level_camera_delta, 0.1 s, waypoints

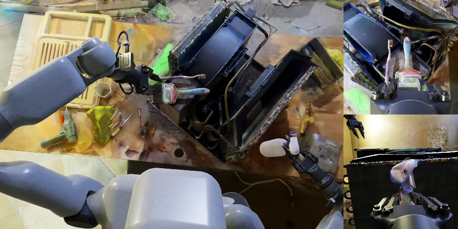R 458 1009 90, -63 16 76, 77 -1 64, 31. L -40 845 279, 57 82 3, 4 0 -100, 41. Camera 1293, 0 98 21, 100 0 0

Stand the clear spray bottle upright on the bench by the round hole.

R443502434499505500469 L499500500500500500501
